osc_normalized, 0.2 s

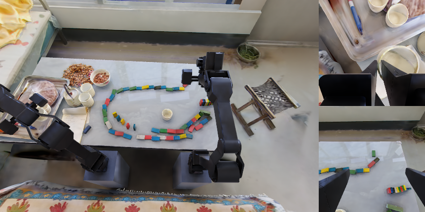R 349 -227 272, 76 0 -65, 0 -100 0, 86. L 171 526 153, 15 16 -97, 85 -52 5, 4. Camera -149 -39 845, 50 -1 -87, 2 -100 2

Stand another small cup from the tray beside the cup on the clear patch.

[0.000, 0.000, 0.000, 0.000, 0.000, 0.000, -1.00, -0.026, -0.043, 0.052, 0.000, 0.000, 0.000, 1.00]
